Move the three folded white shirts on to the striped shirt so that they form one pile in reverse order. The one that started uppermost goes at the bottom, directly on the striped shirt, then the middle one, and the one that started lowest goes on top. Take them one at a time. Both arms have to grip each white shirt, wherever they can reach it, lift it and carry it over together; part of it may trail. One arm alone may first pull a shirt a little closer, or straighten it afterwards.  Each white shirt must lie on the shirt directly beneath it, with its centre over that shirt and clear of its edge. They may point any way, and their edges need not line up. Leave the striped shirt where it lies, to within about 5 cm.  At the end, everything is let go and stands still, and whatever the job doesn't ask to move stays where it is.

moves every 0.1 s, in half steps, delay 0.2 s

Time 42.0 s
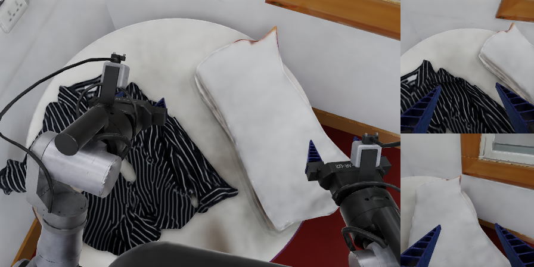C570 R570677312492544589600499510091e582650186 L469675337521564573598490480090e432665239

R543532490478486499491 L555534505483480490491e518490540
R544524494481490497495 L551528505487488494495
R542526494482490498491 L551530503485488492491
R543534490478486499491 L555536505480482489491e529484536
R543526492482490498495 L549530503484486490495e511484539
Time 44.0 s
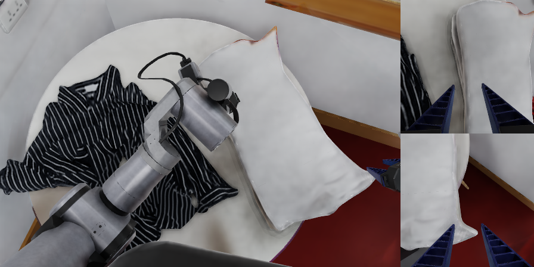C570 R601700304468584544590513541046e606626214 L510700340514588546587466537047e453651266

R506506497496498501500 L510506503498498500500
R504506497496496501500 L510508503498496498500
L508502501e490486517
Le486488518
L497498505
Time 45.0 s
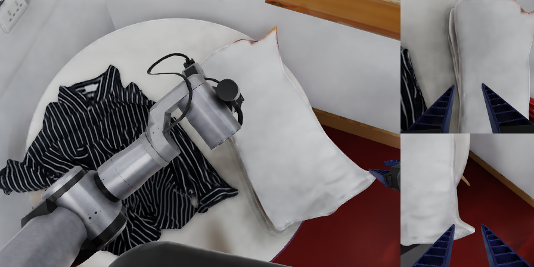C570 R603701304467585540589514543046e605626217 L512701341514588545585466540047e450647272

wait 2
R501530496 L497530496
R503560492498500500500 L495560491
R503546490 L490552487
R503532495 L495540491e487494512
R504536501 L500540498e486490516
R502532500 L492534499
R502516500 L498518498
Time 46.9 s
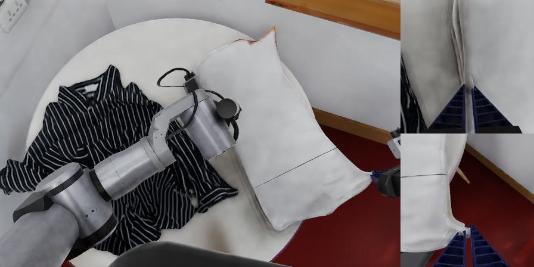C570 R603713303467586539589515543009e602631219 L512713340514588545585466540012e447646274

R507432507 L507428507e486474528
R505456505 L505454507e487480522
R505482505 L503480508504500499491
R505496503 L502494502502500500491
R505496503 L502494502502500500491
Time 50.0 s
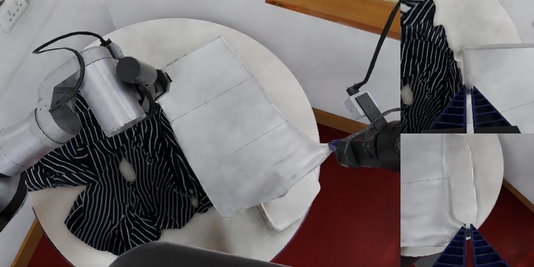C570 R566679311464586537586514549009e605623225 L473679340511588545582466547010e410634279

R456504506 L454504500e460482487
R456506506 L454504500
R443510510498496498491 L440506502500496498491
R425506514500492500491 L421508501500494500491
R456504506 L454504500
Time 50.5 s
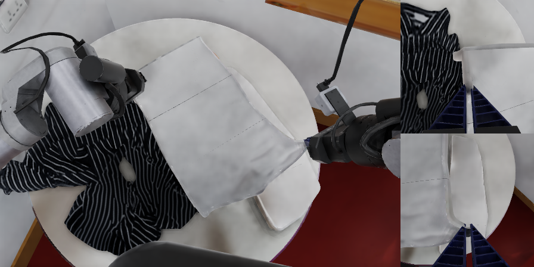C570 R553680313464586536585514551009e601627231 L458680340509589545581467549010e399631274

R456506504 L456504500
R443508508498496498491 L440504502500496498491
R425506512500494500491 L421506501500494500491
R454504506 L454504502
R454506504498496500491 L454504502500496500491
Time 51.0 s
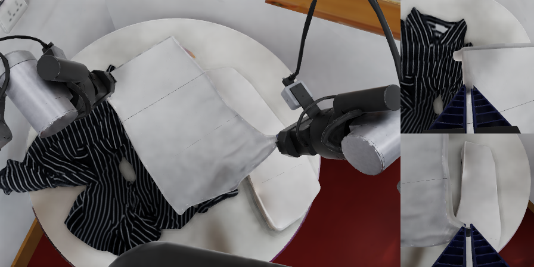C570 R539681317463586535583514554009e594630239 L443681341508589546579467551010e389628267

R443508510 L440504502500496498491
R425506512500494500491 L421508501500494500491
R454504506 L454506500e487502478
R454506506 L454506500498496500491e489504479
R441508508498496500491 L440504502500496498491
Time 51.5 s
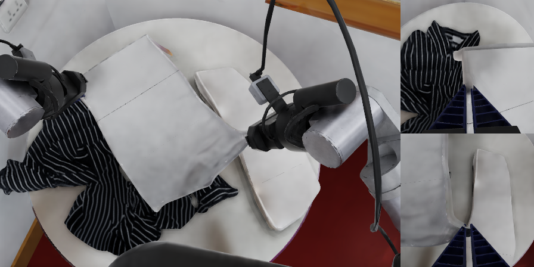C570 R525682320462586535582514556009e586633247 L429682341507589546578467553010e382625260

R425506512498494500491 L421508501500494500491
R454504506 L452506501
R454506506500496500491 L452506501500494500491
R441508510 L440504504
R425506512500494500491 L422506503500494500491
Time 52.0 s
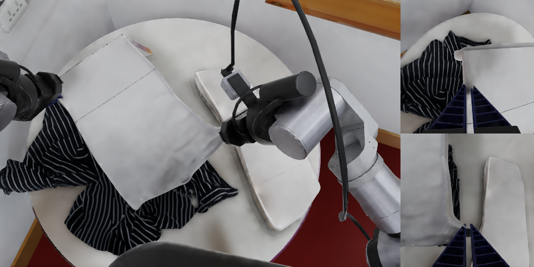C570 R513682322461586533580514558009e578634253 L416684341505589546577467555009e378623254

R454504506 L452504501
R454504506 L452504501
R441508508498496500491 L438504503500496498491
R423506511498494500491 L421508499498492500491e493502481
R454506506 L454504500e498508488
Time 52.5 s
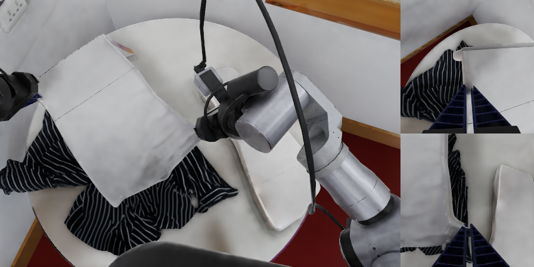C570 R499684325460586532579514560009e568634258 L402685341505589546575466557009e375621249

R473514480500496500491 L470512474
R476524459500494500491 L475522449502496498491
R481522464 L478522457
R509522460 L507516463
R535526449 L532516457
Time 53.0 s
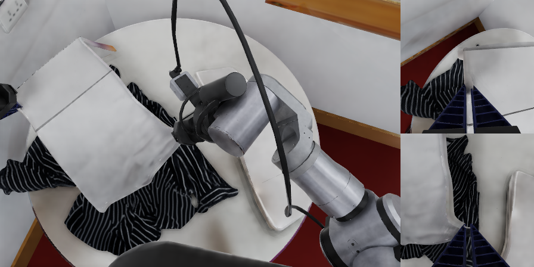C570 R489686323458585531577514563009e562636259 L391688335503589546573467559010e373621241

R542532442 L542524450
R537536448 L536530455
R536544451 L536538457
R530542457 L531538461
R523548464 L524546468
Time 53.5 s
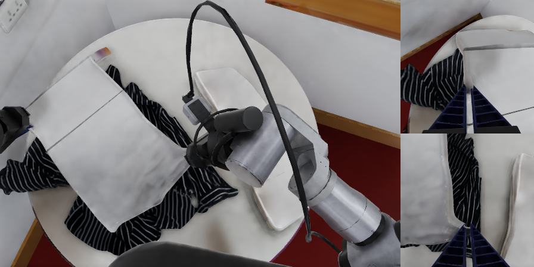C570 R495691313458585531576514563009e570641252 L398693326503588547573466560010e372624233

R520558469 L522556473
R517550473 L517546475e518534481
R511544480 L512540484e518532485
R508544487 L509542489
R509548481 L510544486
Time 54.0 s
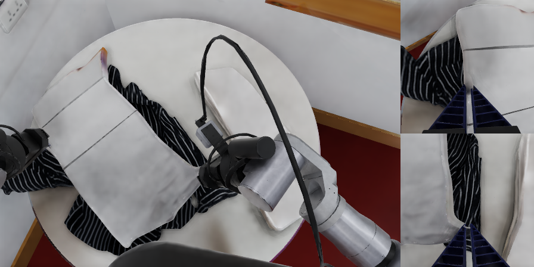C570 R502704305458585531576514563009e575646241 L404705318503588547573466560010e376631227

R504530487 L507528491
R503524492 L505522493
R503522494 L505522495
R503522492 L505524493
R501518492 L505520493
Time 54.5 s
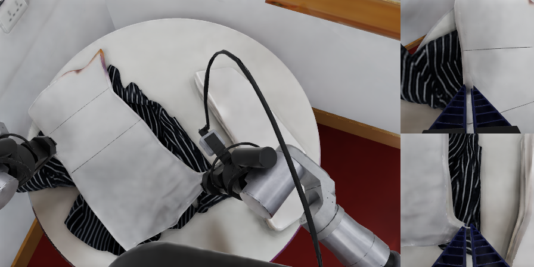C570 R503712303459586531576514563009e576648238 L406712316503588547573466560010e378636225

R501516492 L503516495
R501516492 L503514495
R501514492 L503514495
R501516492 L503514495
R501514494 L503512495
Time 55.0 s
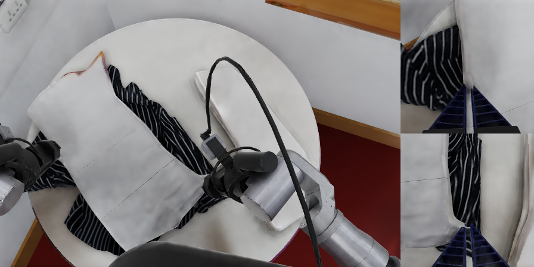C570 R504715303458585531576514563009e576649236 L406716315503588547573466560009e380637225

R499510494 L502508498
R499506494 L500506498
R499504494 L499504496
R499504494 L499504496
R499504494 L500504498
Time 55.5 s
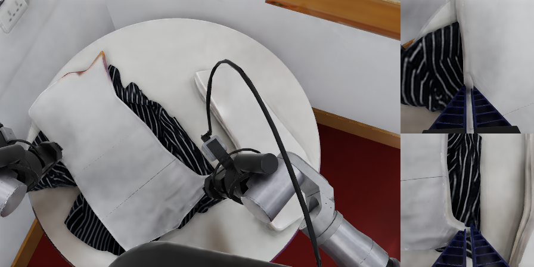C570 R505717302458585531576514563009e576650235 L407718315503588547573466559009e380638224

R497504494 L500504498
R497502496 L500504498
R499502496 L500502498
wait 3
R500500498500500500517 L500502498498498500517
R500500500500500500517 L500502498498498500517
R500500500500500500514 L500500500500500500514
R499498504 L503496504
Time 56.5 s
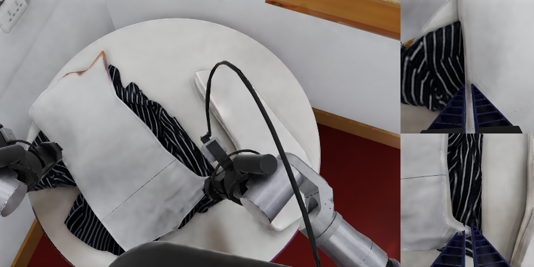C570 R504718301459586530576514563018e576650235 L407718315502589546572467561018e381639224

R499498504 L500496502
R499498504 L500498502
hold
R500454502 L502454502
R500412502 L503410504
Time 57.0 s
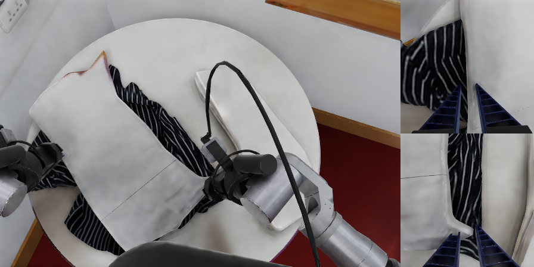C570 R505718301459586530576514563026e576650235 L407718314503589546572467561026e380638225

R519406509505504503500 L530406516502506502500
R539428507505506505500 L562428522500508500500
R551464503505508505500 L578460526500508498500
R547486504505508507500 L576484524500508500500e527532549
R544500500503508506500 L573498518498508498500e532536544
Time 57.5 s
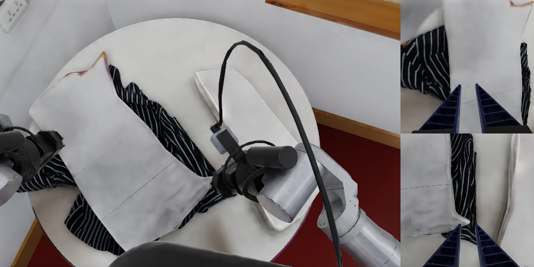C570 R509701302458584533578515561026e582646235 L415702317504589545573467559026e378635230

R547500502503508506506 L573496520500508498506
R545500502503508506506 L570498523500506498506
R547502502503508506500 L569500521498506498500
R545500502503508506500 L567500521498508500500
R549500501503508506500 L569500521498508500500
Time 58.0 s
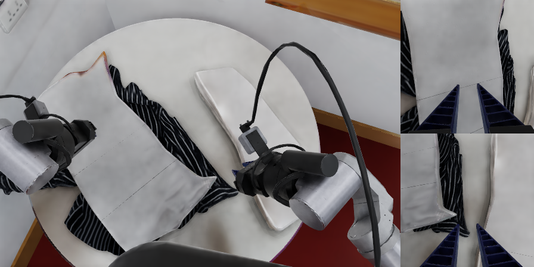C570 R521700303455581538580518557031e589644226 L433701322508590544577466555031e386642242

R547500502503508506500 L567500521498506498500
R549502501503508506505 L568500523498506498505
R549502501503508506505 L569502521498506500505
R549502503503508506500 L567500521500506500500e554520537
R547502504503508506500 L567500521498506500500e555516535
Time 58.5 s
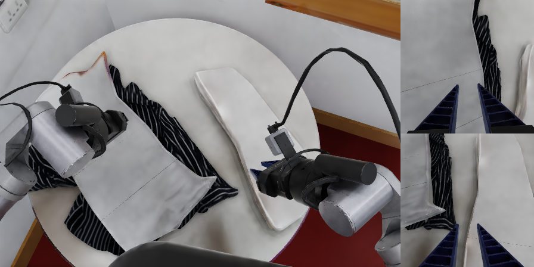C570 R532700304453577544583521552034e595641218 L451701327511590541580467551034e396646254

R549502503503510506500 L567500521498506498500
R549502501503510506500 L567500521498508498500
R549504501503508506505 L567502521498506500505
R551504501503508506505 L567502521500506500505
R551504501501508506500 L567502519498506500500
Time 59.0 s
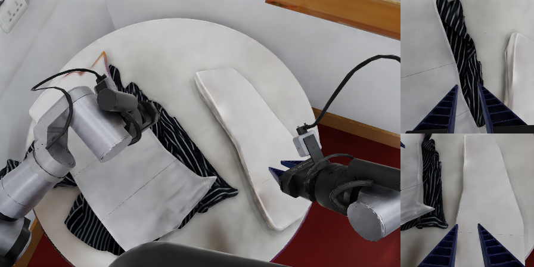C570 R543700304452573549585524548036e598638211 L468701332515591539582467546037e410649263

R549506501501508504500 L566504521498506500500
R551506503503508504500 L568504523
R549508501503506504500 L566508521500504500500
R551512501 L567510519
R549516501500504502500 L563514520500504500500
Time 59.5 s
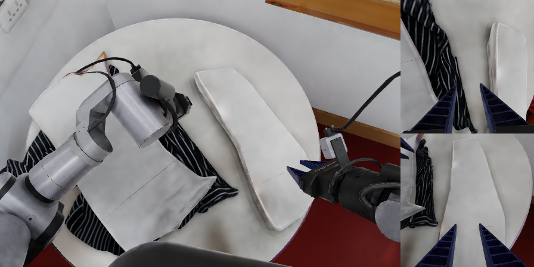C570 R553700305451569553586527544040e600636207 L484702336517591537584467543040e423648271

R545516502 L561514518
R530512500 L534510513
R522510501 L528510510
R520510501 L528512512
R520510501 L532510510
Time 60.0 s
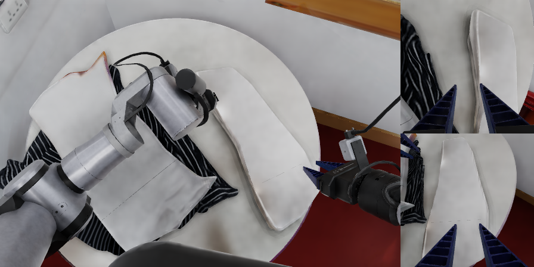C570 R563703306452568555586527542040e600636205 L499704340519591537585466541040e435646275

R516508502 L521508509
R512506502 L517506508
R510504503 L515506506e508482515
R508502501 L511504505e504480518
R508504501 L505504507
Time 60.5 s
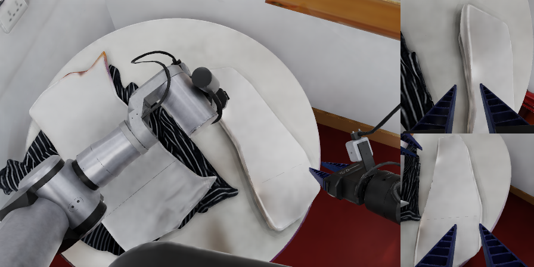C570 R568706306452568555586528542040e600637206 L506707342518591537585466541040e442645276

R508504501 L507504507
R508504501 L511504505
R506502501 L509504505
L505502503
Le499490508
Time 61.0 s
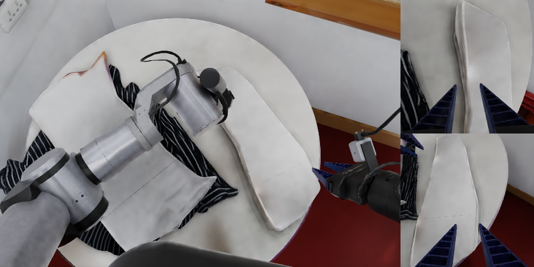C570 R570707306452568555586528542040e600637206 L509708343518591537585466541040e444642278

Le497490508
L497498505
hold
hold
hold
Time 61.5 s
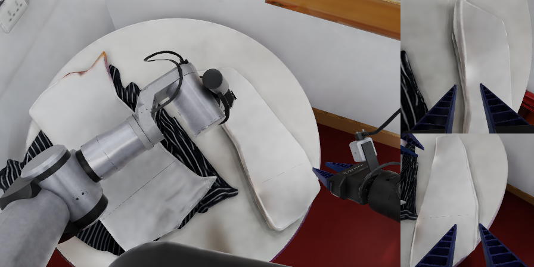C570 R570707306452568555586528542040e600637206 L510708343518591537585466541040e444641279

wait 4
R498528498500504500500 L500526500
R495556495 L500548500500504500500
R495564491500502502500 L497556494
R501552494 L497548494
R501532496 L499532496
R500518498 L499520496
R500506500500502500460 L500508498500500500460e499492506
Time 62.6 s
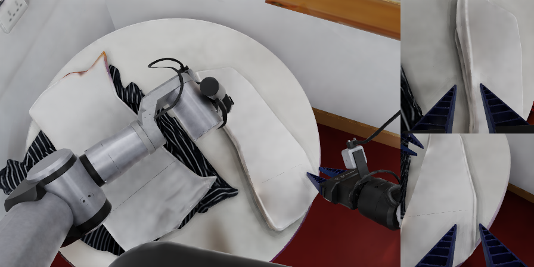C570 R570717305452567556587528541040e595642207 L509717344519591537585466540040e445642278

R500502500498502500460 L501504496500500500460e497492506
R502504498498500498474 L500500500500502502474
R503506495500500498490 L500502498498500502490
R503506494500500498490 L498502498500500500490
R503506494498500498490 L497504496500500500490
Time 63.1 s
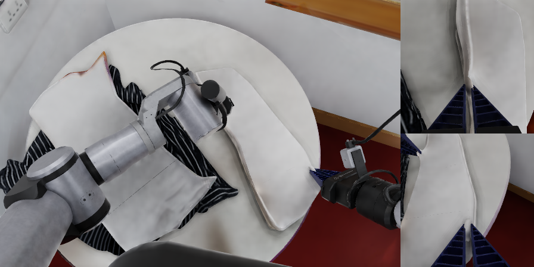C570 R569718306452567557587528540011e595643207 L510719344519591537585466540011e445641279

R501482494 L500478498
R501456494 L500452498
R502436502 L501434506
R503434504 L501432508
R502460502 L501458506
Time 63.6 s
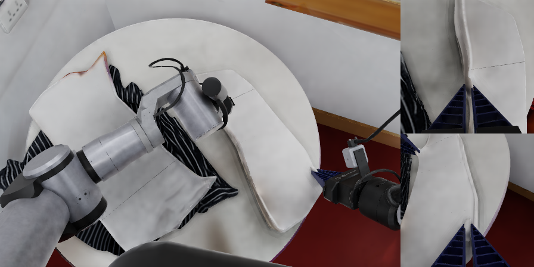C570 R569715305453568556587529539011e596641206 L509715342518592536586467540011e444641279

R502486502 L499484506
L497496505
L497496505
L497496505
L497496505
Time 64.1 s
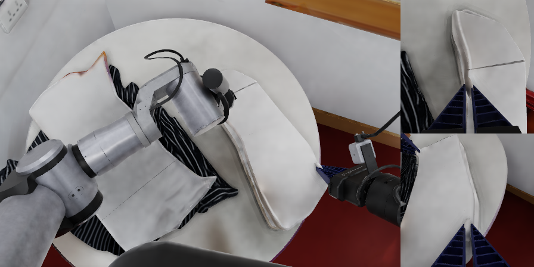C570 R569707305453568556587528540011e599637204 L510707343519591536585466540011e442639281

L499498504
L499498504
L499498504
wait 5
R500454500 L498454500
R500408500 L498408500
R495386507 L493382507
R482392504502498500490 L478390505
R451414511502494500490 L444414506502498500490
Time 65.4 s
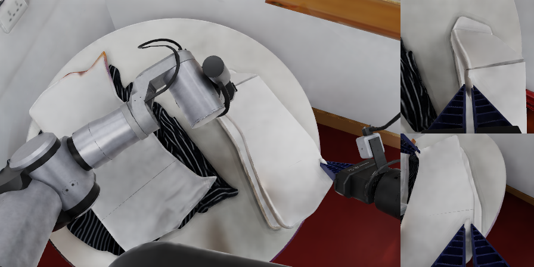C570 R569697305453568556587529539011e602634203 L509698343519591536585467540011e441636283

R426434516502492498490 L418432507502494500490
R419466515502492498490 L410470504500494502490
R429490512502494498490 L424492504500494500490
R427500510500494500491 L429504498500496500491
R452498507 L455502498500498500491
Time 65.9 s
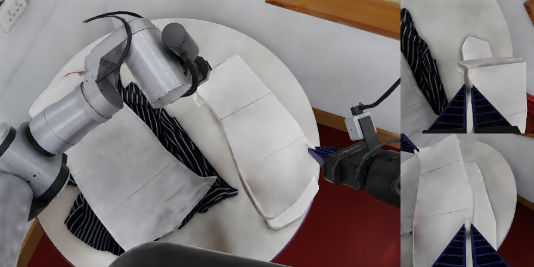C570 R555678308451568555586528542010e605628208 L493678344517591537584466543010e428631286

R452498507 L455504498500498500491
R441502510500496500491 L443504498500498500491
R425498514502492502491 L425506498498496500491
R455500510 L457504498e458488492
R455498508 L458504500500498500491e458488490
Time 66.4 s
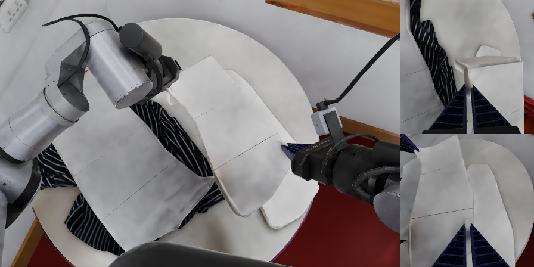C570 R541679310449568553585528545009e602633215 L477679345516591538583467546009e416632283

R441502510500496500491 L443504500500498500491
R425498514500492500491 L425508498500496500491
R453498511 L455504498
R455500508 L457504498500498500491
R443504510500496500491 L445504499500498500491
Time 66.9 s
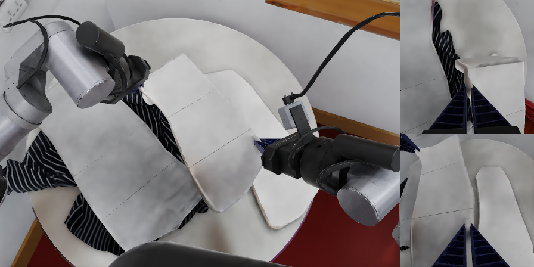C570 R528680313447568551583528548009e597638223 L464679345515591538581466548009e405630279

R425500514502494502491 L427508498498496500491
R455500510 L457504498
R455498508500496500491 L457504498500496500491
R441500512500496500491 L445504499
R425500512500494502491 L427506498500496500491
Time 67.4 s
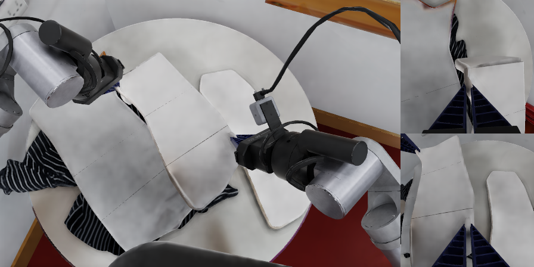C570 R515680315446568550582528551009e589642231 L449680346514591539580467551009e396628273

R455500508 L457506498
R455498508500496500491 L457508498498496500491
R441502512500496500491 L443506500
R423498515502494500491 L425508498498496500491
R453498509 L457506498
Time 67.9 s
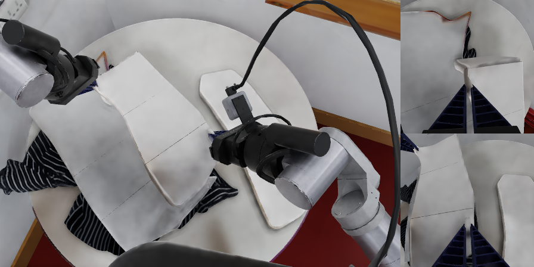C570 R501681318444568548580528553009e581645238 L435680346512591540578467553009e389626268

R455498508500496500491 L457508498500496498491e489506481
R441502512500496500491 L443506500e485504476
R425500514500494502491 L427510498498494498491
R455498508 L457506498
R455498510 L457506498500496500491
